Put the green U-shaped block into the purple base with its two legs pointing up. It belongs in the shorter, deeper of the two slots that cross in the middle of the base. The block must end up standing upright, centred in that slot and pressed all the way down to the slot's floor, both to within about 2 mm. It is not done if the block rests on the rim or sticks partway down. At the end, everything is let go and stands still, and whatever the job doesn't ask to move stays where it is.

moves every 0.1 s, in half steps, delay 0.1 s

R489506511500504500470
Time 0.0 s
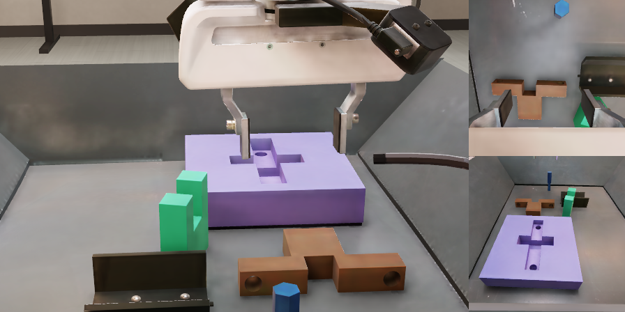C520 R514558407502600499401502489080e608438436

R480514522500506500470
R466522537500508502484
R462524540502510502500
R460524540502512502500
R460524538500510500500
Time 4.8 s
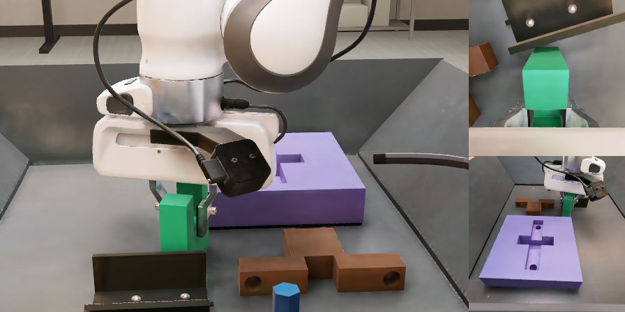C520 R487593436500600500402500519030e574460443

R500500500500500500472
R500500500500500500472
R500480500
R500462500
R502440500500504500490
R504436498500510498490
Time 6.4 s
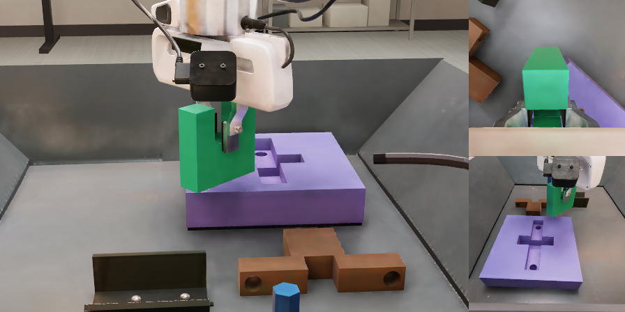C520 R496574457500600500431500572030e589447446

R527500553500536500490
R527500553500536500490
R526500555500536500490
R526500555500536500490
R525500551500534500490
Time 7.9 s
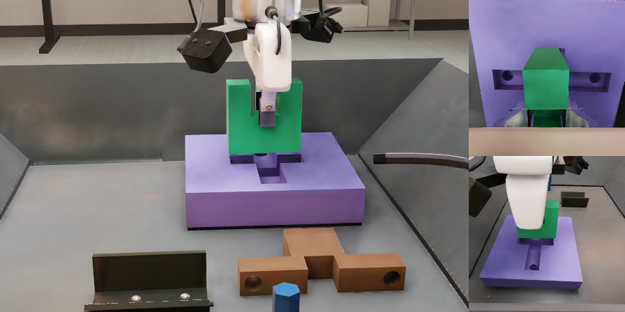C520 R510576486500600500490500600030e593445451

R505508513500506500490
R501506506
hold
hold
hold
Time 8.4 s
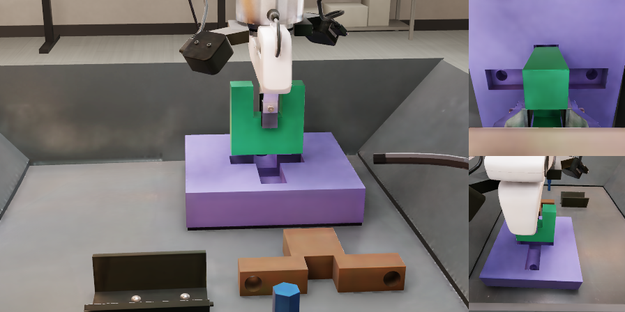C520 R511577488500600500493500600030e593445452

hold
R500506500
R500510500
R500514500
R500512500
R500512500
R500510500
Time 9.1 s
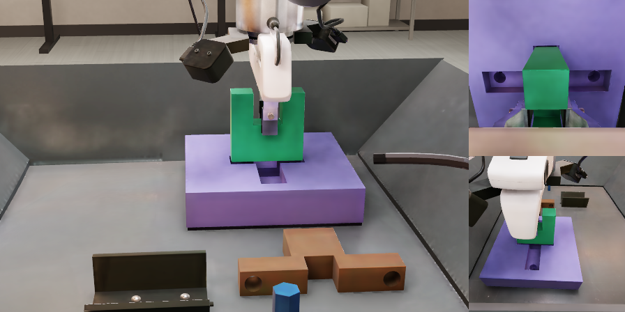C520 R511580488500600500493500600030e591446452

R500520500
R500528500
R500534500
R498528500
R498516502
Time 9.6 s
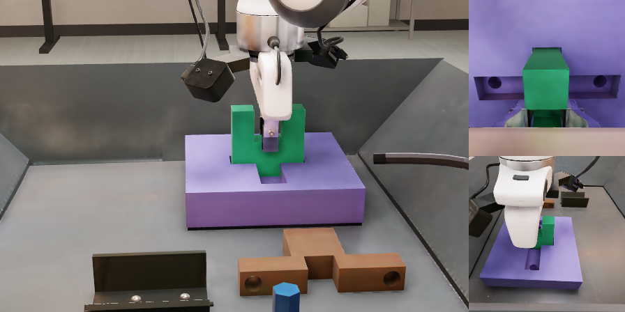C520 R511586487500600500493500600030e587449453

R498512502
R500512500
R500516500
R500510500
R500508502
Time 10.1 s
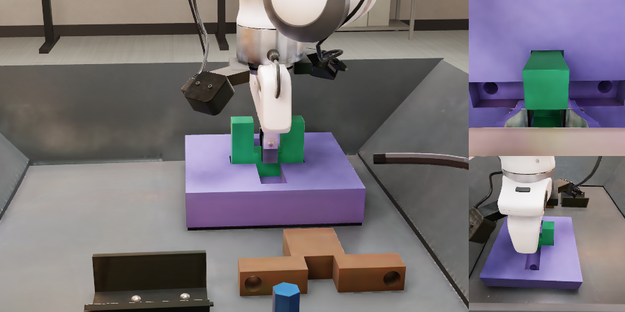C520 R511590487500600500493500600030e585451453

R498510500
R498514500
R498508500
R500504500
hold
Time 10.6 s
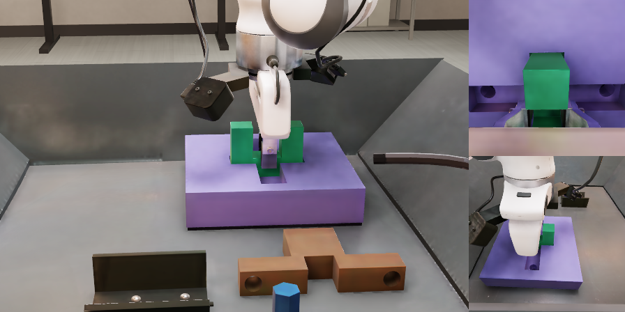C520 R511591487500600500493500600030e584452453

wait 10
R502502500500500500527
R502502500500500500527
R502502500500500500522
hold
hold
hold
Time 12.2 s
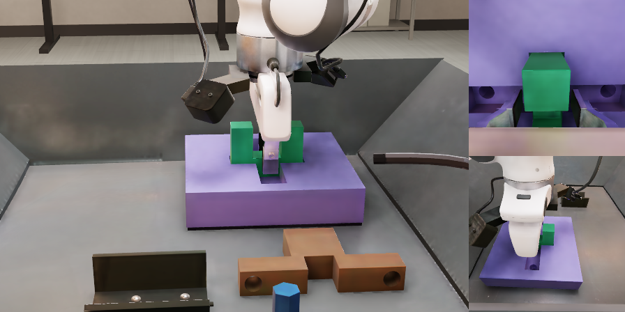C520 R511592488500600500493500600055e584452454

hold
R502478500
R500456500
R500430500
R502424500
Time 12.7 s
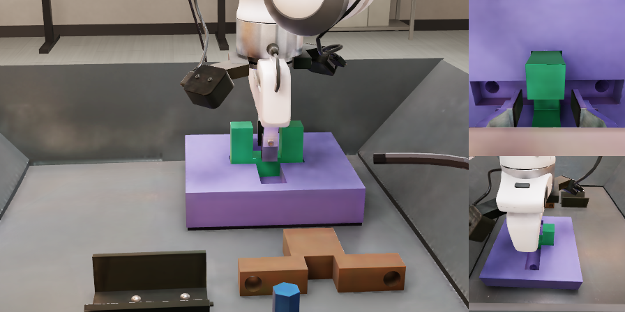C520 R511586488499600499493500600055e587449453

R504432500
R504440500
R502470500
R500492500
R502506502
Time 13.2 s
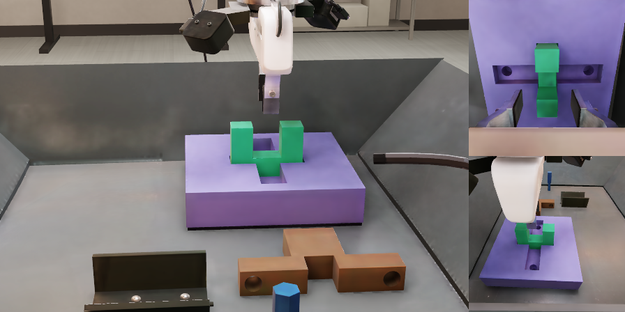C520 R511571487499600499493501600055e597443451

R500504502
hold
hold
hold
hold
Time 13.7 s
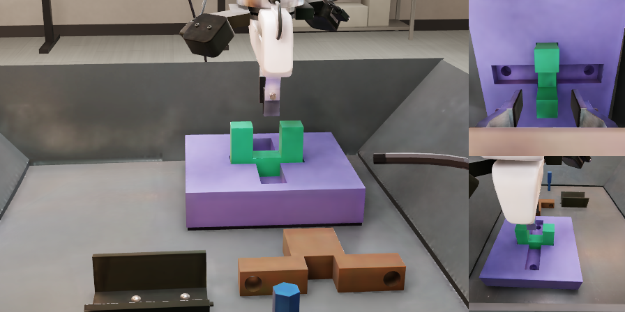C520 R511572488500600500493500600055e597443451

hold
hold
hold
hold
hold
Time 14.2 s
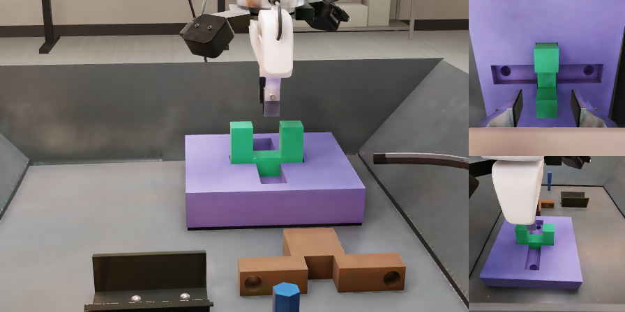C520 R511572488500600500493500600055e597443451

hold
hold
hold
hold
hold
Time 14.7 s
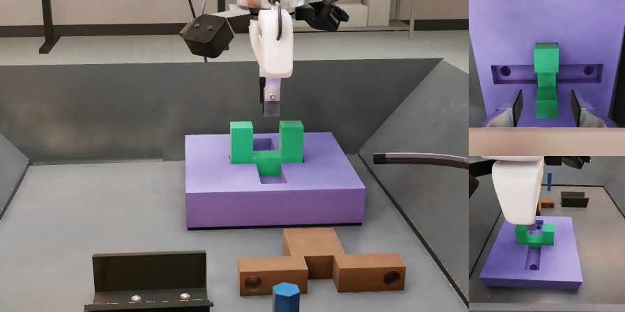C520 R511572488500600500493500600055e597443451

hold
hold
hold
hold
hold
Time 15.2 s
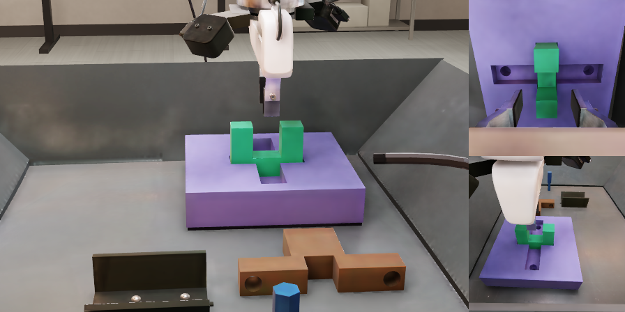C520 R511572488500600500493500600055e597443451

done
